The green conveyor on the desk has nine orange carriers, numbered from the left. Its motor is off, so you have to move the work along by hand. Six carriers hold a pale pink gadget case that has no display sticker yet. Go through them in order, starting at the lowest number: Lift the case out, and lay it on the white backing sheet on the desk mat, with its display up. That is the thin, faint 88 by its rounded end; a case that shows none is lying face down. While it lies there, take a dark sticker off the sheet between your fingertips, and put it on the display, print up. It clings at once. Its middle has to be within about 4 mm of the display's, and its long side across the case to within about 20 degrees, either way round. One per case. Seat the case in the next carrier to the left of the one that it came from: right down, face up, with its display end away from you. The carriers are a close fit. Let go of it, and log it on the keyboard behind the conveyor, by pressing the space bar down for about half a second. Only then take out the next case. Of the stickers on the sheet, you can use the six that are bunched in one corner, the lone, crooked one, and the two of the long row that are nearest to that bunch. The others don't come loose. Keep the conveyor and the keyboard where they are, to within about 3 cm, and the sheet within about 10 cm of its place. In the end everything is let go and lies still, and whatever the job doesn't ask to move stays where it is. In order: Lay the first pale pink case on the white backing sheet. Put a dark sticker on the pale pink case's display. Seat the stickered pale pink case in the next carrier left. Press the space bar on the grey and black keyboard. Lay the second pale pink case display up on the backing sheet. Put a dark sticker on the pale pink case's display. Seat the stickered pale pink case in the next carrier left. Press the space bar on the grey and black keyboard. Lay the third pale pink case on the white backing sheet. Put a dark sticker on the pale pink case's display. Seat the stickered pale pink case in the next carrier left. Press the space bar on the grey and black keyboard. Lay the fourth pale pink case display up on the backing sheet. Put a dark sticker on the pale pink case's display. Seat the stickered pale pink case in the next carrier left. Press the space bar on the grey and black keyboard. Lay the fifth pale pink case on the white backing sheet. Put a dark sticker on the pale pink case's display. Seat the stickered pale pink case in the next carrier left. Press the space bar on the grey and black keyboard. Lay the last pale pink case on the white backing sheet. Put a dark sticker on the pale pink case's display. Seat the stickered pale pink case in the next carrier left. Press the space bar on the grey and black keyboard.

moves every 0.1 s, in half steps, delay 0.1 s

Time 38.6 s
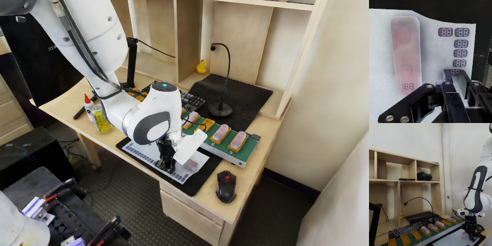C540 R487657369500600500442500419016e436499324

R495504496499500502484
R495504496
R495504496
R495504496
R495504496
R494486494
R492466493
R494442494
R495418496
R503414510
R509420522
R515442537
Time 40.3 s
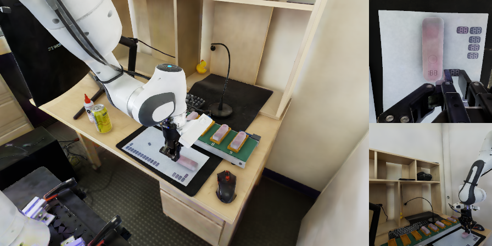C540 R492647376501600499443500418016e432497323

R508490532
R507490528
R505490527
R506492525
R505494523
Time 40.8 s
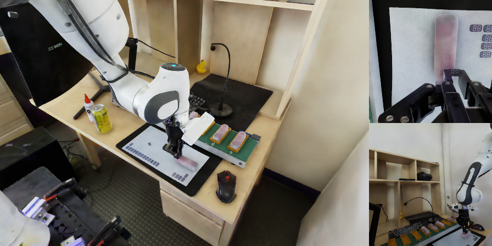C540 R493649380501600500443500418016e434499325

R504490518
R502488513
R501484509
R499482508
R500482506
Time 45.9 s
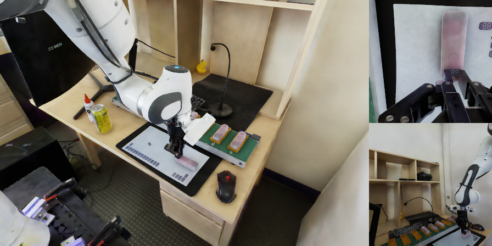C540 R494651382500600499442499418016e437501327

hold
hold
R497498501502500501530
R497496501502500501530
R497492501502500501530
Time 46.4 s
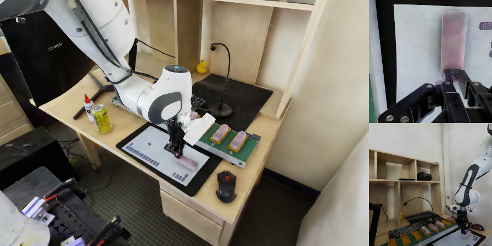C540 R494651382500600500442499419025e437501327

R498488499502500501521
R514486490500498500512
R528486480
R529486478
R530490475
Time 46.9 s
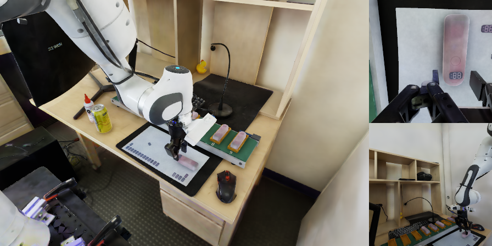C540 R496651381501600500441500419046e437501327

R528494474
R526494475499494502500
R517494481499494502500
R512498485499494502500
R506502489499494502500
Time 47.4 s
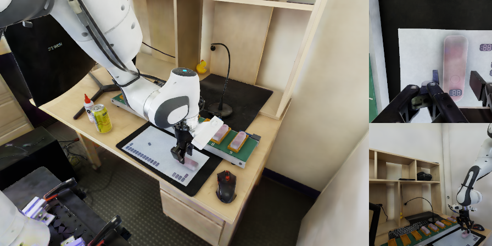C540 R501651378501600500442501419046e439502326

R505504493499494502500
R505508493
R504510495
R504510495
R504504495
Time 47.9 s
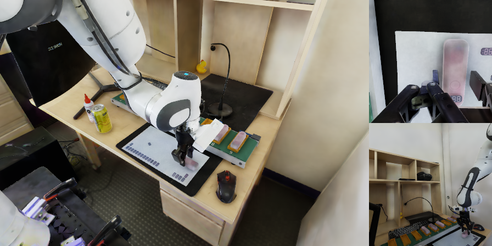C540 R501655377500600499442500418046e441504326

R503498497
R503492497
R503488497
R503488497
R503488497
R501488496
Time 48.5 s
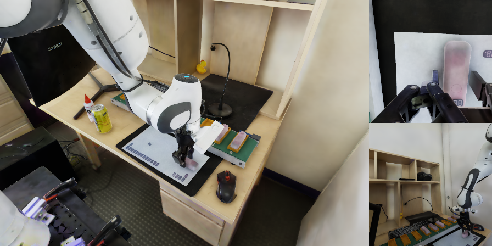C540 R501655377500600500443500418046e442505326

R499490496
R498490495
R497492497
R494492498
R492494497
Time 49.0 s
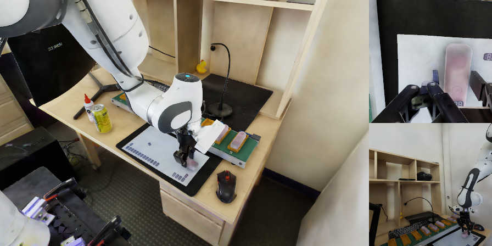C540 R503655377501600500444501417046e442504326

R490498499
R491500497
R491500497
R493500495
R494498498
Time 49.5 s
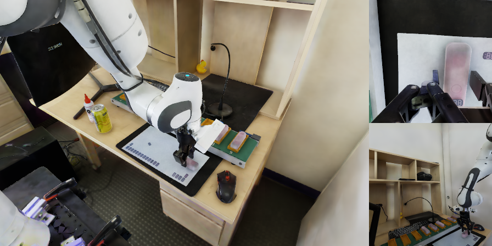C540 R502654377501600500444500417046e441504326

hold
hold
hold
hold
hold
R500502500502502501460
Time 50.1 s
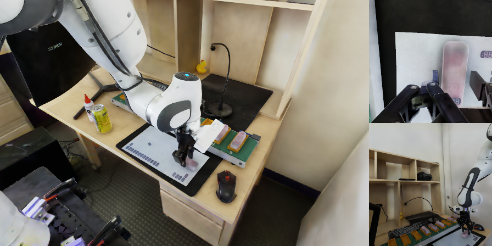C540 R501654377500600500444500417046e441504326

R500502500502502501460
R500502500502500501460
R502500501500500500467
R501500503500498500470
R501500503500498500470
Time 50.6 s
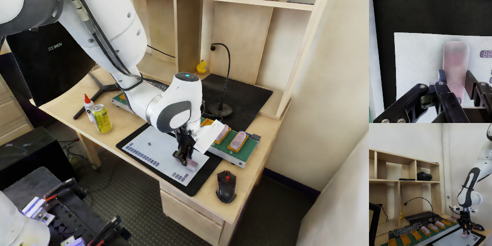C540 R501654377500600500443500418029e441504325

R501500503500498500470
hold
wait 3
R498488506500504500490
R494476511
R480466533500516500490
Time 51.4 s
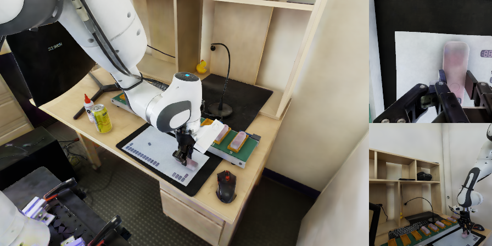C540 R501653377500600500444500417029e440503326

R465460551500524500490
R452456566498532499490
R445456574498536499490
R442458575498538499490
R459470551498528499490
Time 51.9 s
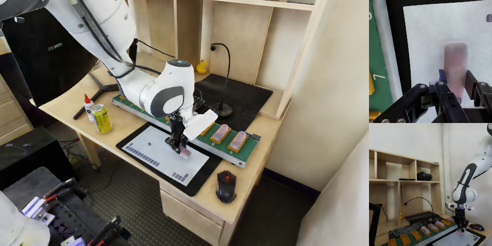C540 R493646389500600501431501428029e435500328

R464470549498528499490
R463470551498532499490
R459466562498536499490
R467470552496530499490
R465470558496530499490
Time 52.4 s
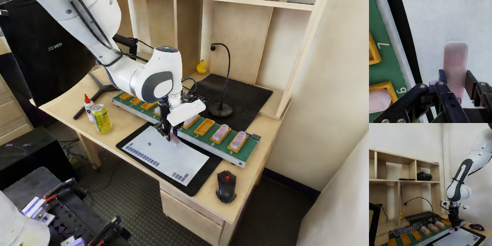C540 R485641400500600501420500440029e429498331

R464472561498534499490
R460472571498538499490
R471480558498530499490
R468484561498530499490
R466488562498534499490
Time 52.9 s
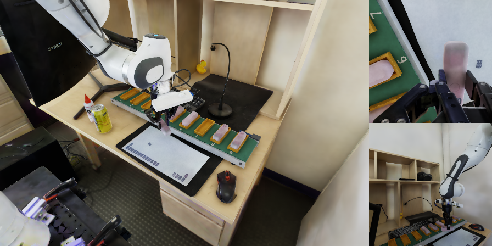C540 R476637411499600501411500454029e425498334

R460490571498538499490
R469494559496530499490
R469498563496530499490
R468504567496532499490
R465508577498536499490
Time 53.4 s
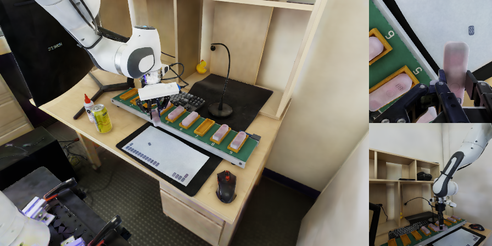C540 R467634422500600501404500471029e422498338

R475510565498530499490
R472512569498532499490
R471510570496534499490
R464510579496538499490
R472510567496530499490
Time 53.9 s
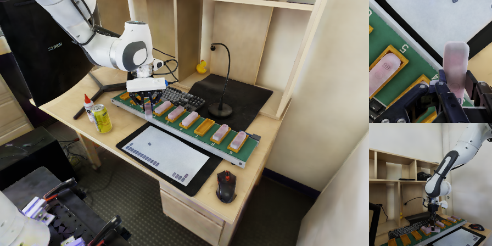C540 R458633434499600501401499489029e420500343

R471510570496530499490
R470510574496532499490
R465510581496538499490
R474512567496530499490
R473512571496530499490
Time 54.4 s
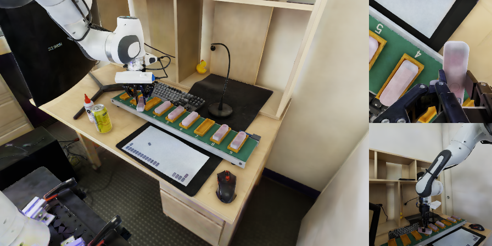C540 R449632446499600501400499506029e417503349

R472512575497534497490
R465512583497538497490
R474514569497530497490
R470514572497530497490
R469514576497534497490
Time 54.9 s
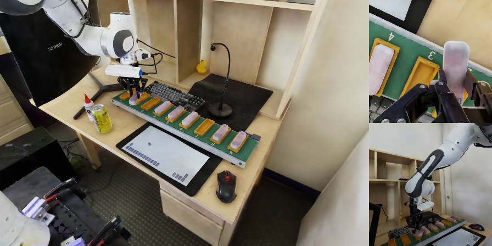C540 R440631457499600501402499522029e414508356

R464512585497538497490
R473514571497530497490
R472514575497530497490
R471514577497534497490
R466514586497538497490
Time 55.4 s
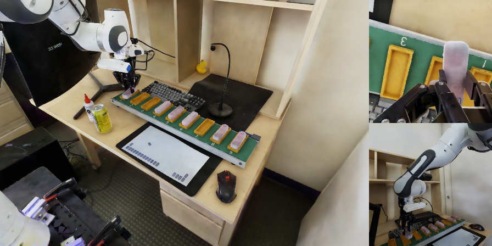C540 R432631468498600501408498539029e411513362

R476516568497528497490
R476518570497528497490
R477520572497530497490
R488518559498526495490
R500534559498520495490
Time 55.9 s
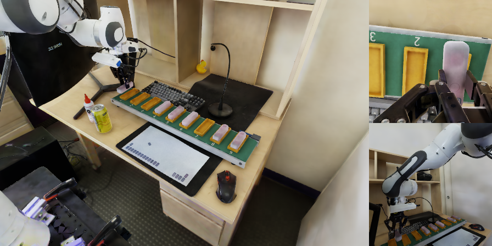C540 R424630479498600501415497553029e409520368

R511546553498516495490
R518548545498512495490
R521552537498510495490
R521550531498508495490
R517540525498506495490
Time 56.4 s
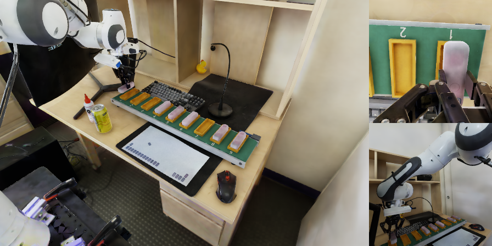C540 R425636485498600501417497556029e408528372

R514536520498506495490
R511534517498506495490
R511530512498506495490
R507532509498506495490
R508532507498506495490
